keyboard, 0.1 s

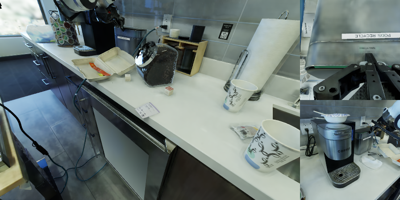R -177 87 947, 41 72 56, -81 1 58, 0. Camera 302, 4 57 82, 100 -7 0

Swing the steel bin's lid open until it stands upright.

> d3 r6 w5
